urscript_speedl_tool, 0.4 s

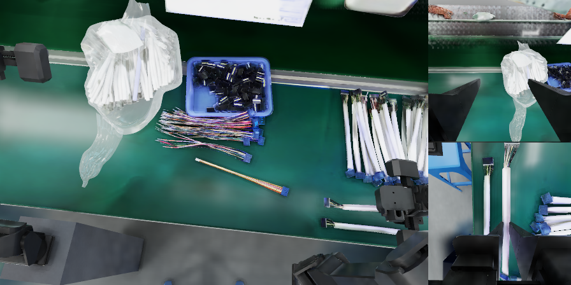R 387 689 102, -19 98 1, 7 1 100, 7. L -369 467 365, 10 67 74, 99 -1 -12, 86. Camera 738, 0 93 36, 100 0 0

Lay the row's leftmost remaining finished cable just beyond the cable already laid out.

speedl(in_tool([0.009, -0.014, -0.002, -0.02, 0.02, -0.02]), a=5) # right
rq_move(250) # right
speedl(in_tool([0.000, 0.000, 0.000, 0.00, 0.00, 0.00]), a=5) # left
rq_move(0) # left
